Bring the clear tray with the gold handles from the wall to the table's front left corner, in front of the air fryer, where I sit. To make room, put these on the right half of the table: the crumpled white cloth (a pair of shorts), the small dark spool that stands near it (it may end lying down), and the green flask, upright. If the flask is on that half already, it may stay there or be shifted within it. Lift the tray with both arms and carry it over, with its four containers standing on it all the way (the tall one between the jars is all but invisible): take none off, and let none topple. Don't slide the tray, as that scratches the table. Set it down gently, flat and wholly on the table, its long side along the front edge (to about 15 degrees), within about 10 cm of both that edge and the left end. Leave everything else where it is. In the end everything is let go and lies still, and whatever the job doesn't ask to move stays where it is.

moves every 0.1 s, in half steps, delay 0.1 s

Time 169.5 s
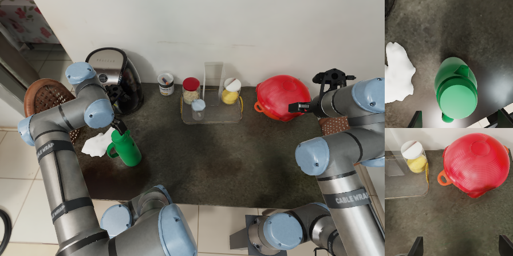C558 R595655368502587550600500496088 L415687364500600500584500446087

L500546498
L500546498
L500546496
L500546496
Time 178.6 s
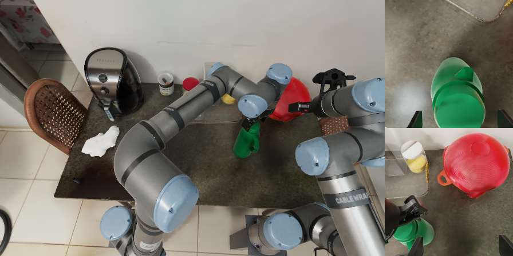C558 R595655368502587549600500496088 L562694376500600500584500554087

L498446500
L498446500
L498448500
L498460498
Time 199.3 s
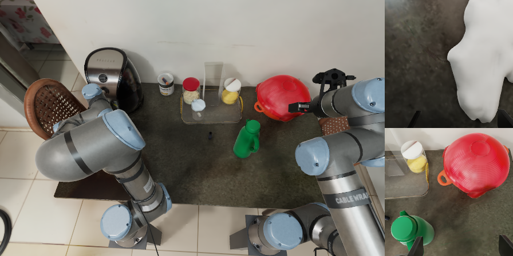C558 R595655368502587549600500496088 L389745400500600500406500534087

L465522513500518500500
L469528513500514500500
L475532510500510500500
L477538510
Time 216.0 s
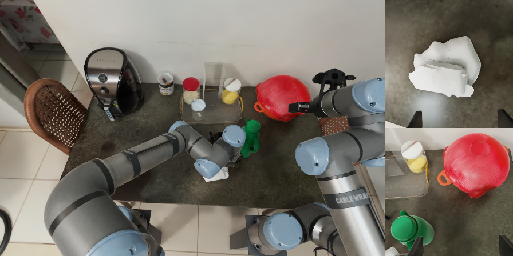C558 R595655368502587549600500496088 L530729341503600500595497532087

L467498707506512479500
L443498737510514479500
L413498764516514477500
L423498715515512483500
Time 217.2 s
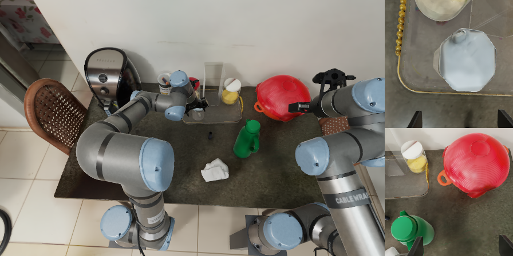C558 R595655368502587549600500496088 L498729420526595516595472514087

L345500639524508496500
L359500618522508498500
L381500594518506499500
L415498565512504499500
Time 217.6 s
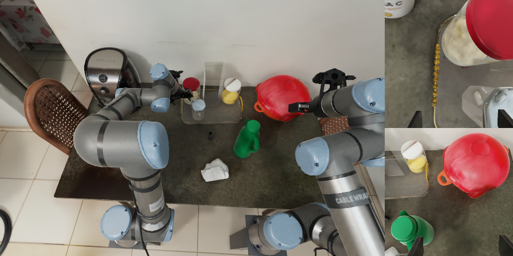C558 R595655368502587549600500496088 L479730437528593524595469507087

L447498538508502499500
L472498520
L487498511
L495498506
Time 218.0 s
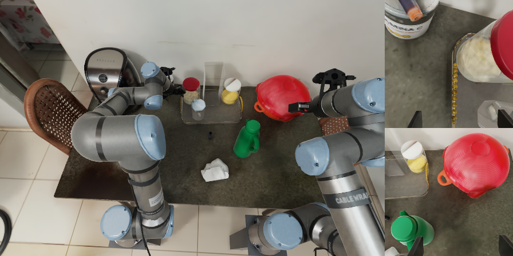C558 R595655368502587549600500496088 L471730443529592527595469505087

L496498504
L498498504
hold
hold
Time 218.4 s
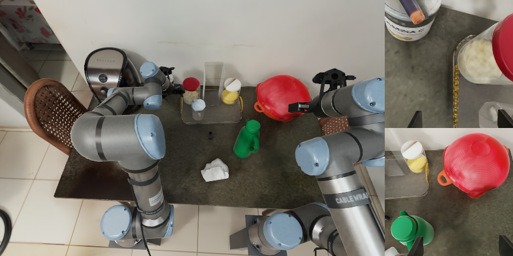C558 R595655368502587549600500496088 L471729444529592527595469505087

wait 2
R497502506
R488510527496498500500
R475522556490496503500
R460538594484494503500
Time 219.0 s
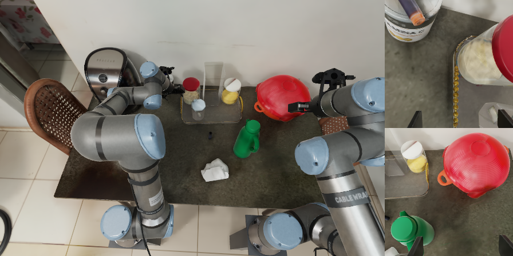C558 R594655369502587549600500496088 L471729444529592528595469505087

R446560629478492506500
R435586662475492508500
R427616687471490510500
R423646705469490511500
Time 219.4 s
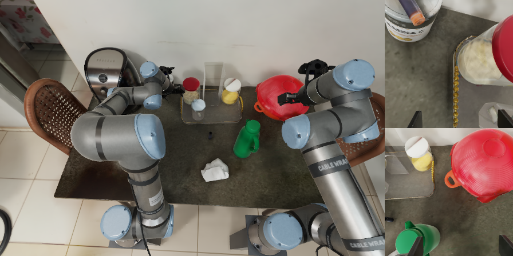C558 R588662383498591542600502499088 L471729444529592528595469505087

R441622661475492508500
R441646663473492510500
R445668663473492512500
R444698669471492512500
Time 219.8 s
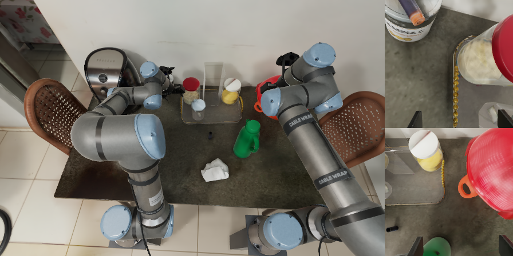C558 R580678404493595530600506502088 L471729444529592528595469505087

R459662632477494510500
R462676626477494512500
R467678611477496512500
R470682603479496512500
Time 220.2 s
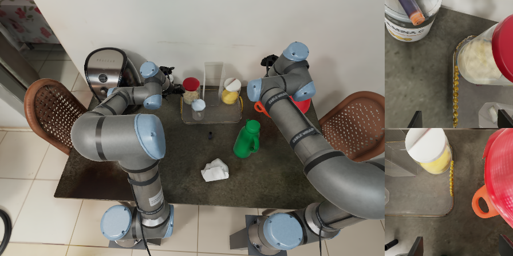C558 R574699422488597519599512504088 L471729444529592527595469505087

R475670588481496510500
R481634566485498507500
R487592541490498505500
R494554525494498502500
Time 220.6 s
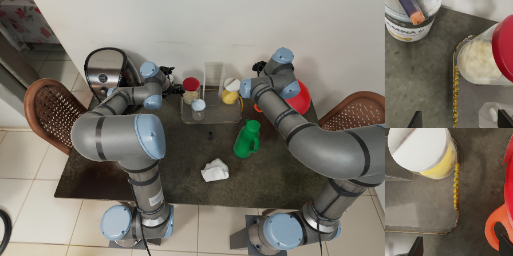C558 R571720434483598511599516505088 L471729444529592527595469505087

R497528512
R498514506
R500506504
hold
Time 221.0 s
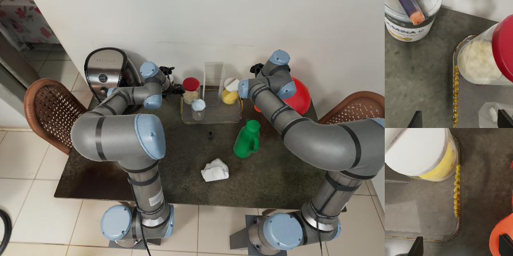C558 R570723435483598509598517505088 L471729444529592527595469505087

hold
hold
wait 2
R499504510500502500460 L502510504500500500460
R496510520500502500460 L507520507500500500460
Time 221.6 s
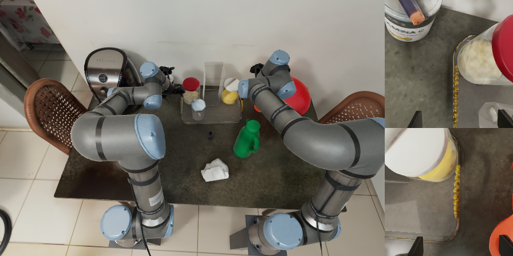C558 R570724435483598509598517505088 L471729444529592527595469505087

R496514528500502500460 L509528511500500500460
R495520535 L511536513
R495524537500500500460 L513538515500500500460
R495524535500500500466 L513538515500500500465
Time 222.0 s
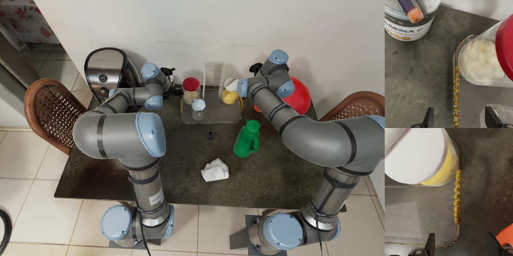C558 R570725438483598509598517505056 L472732445529592527595469505056

R493528535500500500479 L513538515500500500479
R493530533500500500481 L513540515500500500480
R492530531500500500488 L513538515500500500486
R492534529 L513540515
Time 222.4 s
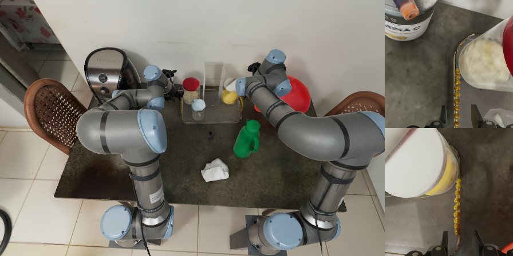C558 R569729443483598509598517505028 L473738446529592527595469505028

R490536527 L513540515
R490536525 L513540515500502500500
R490540523 L513540515
R490542519 L513542515
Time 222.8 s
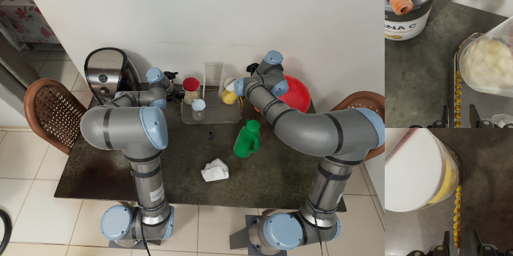C558 R569733446483598509598517504028 L475742448529592527595469504028

R489542517 L513540513
R489542513 L513540513
R489540511 L513538513
R491538509 L513536513
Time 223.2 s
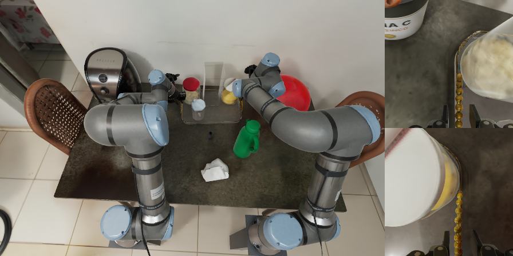C558 R568738448483598509598517505028 L476747449529592527595469504028

R491534507 L511530511
R492530505 L509526509
R494528502 L509522507
R494520500500502500472 L507516507500500500472
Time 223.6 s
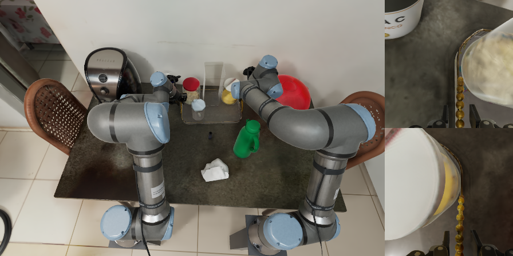C558 R567742449482598510598517505028 L477751450529592527595469504028

R496516498500502500472 L504512506500500500472
R496510498500502500472 L504508504500500500472
R496508498 L502506504
R496506498500500500483 L502504504500500500481
